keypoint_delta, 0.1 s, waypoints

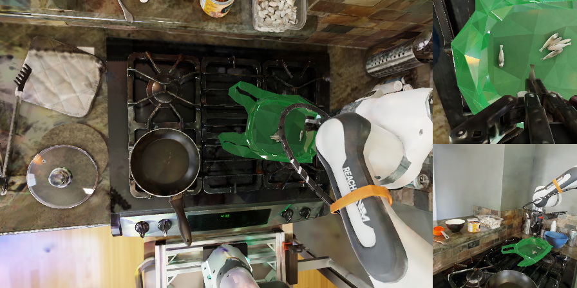R 416 614 41, 1 100 -2, -98 1 17, 6. Camera 770, 21 98 -1, 98 -21 0

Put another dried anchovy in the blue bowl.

R502491495492500504504499502
